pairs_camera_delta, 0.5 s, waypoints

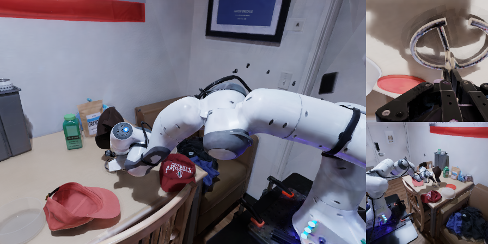R -319 171 1042, -29 41 86, -92 10 -37, 9. Camera 691, 7 -90 -43

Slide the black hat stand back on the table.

position x=-24 y=-9 z=+16 rotation rx=+1.2 ry=-4.4 rz=-1.6 grip=-9
